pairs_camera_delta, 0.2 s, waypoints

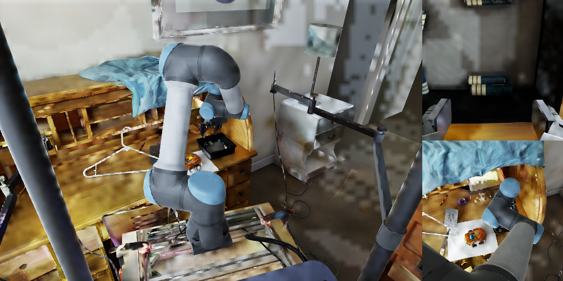R -10 -37 1479, -12 73 67, -88 23 -41, 65. Camera 816, 0 -86 -51

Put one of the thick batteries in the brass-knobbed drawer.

position x=+0 y=+8 z=+8 rotation rx=-2.8 ry=+1.1 rz=-1.9 grip=-1
